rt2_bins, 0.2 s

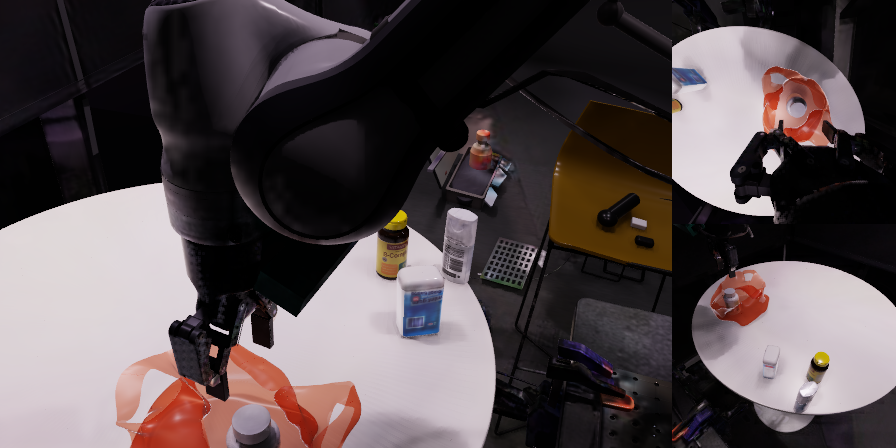R 514 150 175, 2 -2 -100, 9 100 -1, 70. Camera 273 506 595, 32 -79 -53, -93 -38 0

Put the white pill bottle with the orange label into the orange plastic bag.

0 128 128 148 127 128 128 50
